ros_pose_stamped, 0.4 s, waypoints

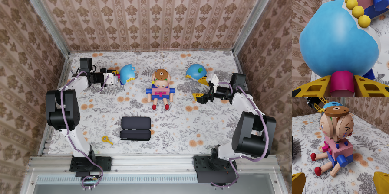R 330 -231 185, 42 86 -28, 90 -44 1, 81. L 443 187 139, 40 -78 -48, -77 0 -64, 24. Camera -154 6 958, 49 2 -87, 0 -100 -3
right_pose: {position: {x: 0.3301, y: -0.2307, z: 0.1851}, orientation: {x: -0.676, y: -0.426, z: -0.512, w: 0.315}}
right_gripper: {position: 0.0810}
left_pose: {position: {x: 0.4429, y: 0.1866, z: 0.1385}, orientation: {x: 0.497, y: -0.704, z: 0.503, w: 0.067}}
left_gripper: {position: 0.0236}

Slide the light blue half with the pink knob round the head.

right_pose: {position: {x: 0.3300, y: -0.2305, z: 0.1853}, orientation: {x: -0.675, y: -0.426, z: -0.512, w: 0.316}}
left_pose: {position: {x: 0.4114, y: 0.1305, z: 0.1737}, orientation: {x: 0.370, y: -0.683, z: 0.609, w: 0.163}}
left_gripper: {position: 0.0000}
